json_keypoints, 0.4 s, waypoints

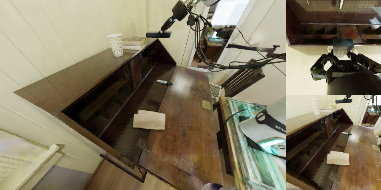R 617 -248 346, 70 4 -72, -5 100 1, 56. Camera 413 412 454, 35 -64 -69, -90 -44 -5
{"arm": {"points": [533.6, -252.6, 431.6, 619.3, -285.8, 345.5, 615.4, -209.8, 345.9]}}

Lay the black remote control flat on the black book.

{"arm": {"points": [698.1, -244.7, 441.8, 783.1, -257.2, 356.1, 780.7, -221.8, 356.0]}}
